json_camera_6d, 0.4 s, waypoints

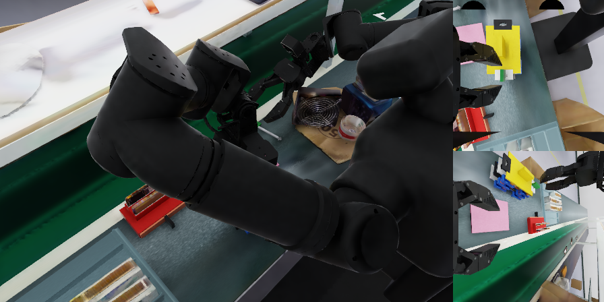R 89 -110 1033, -65 75 12, -60 -60 53, 75. L 23 91 838, 4 71 70, -89 35 -30, 44. Camera 862, 0 -64 -77
{"right": {"position": [0.089, -0.110, 1.033], "rotation": [-0.472, -0.271, -0.839, -0.600, -0.598, 0.531], "gripper": 0.075}, "left": {"position": [0.023, 0.091, 0.838], "rotation": [0.456, 0.614, -0.644, -0.889, 0.345, -0.300], "gripper": 0.044}}

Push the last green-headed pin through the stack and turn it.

{"right": {"position": [0.108, -0.106, 1.077], "rotation": [-0.751, -0.438, -0.494, -0.072, -0.689, 0.721], "gripper": 0.052}, "left": {"position": [0.022, 0.088, 0.836], "rotation": [0.455, 0.618, -0.641, -0.890, 0.347, -0.298], "gripper": 0.045}}
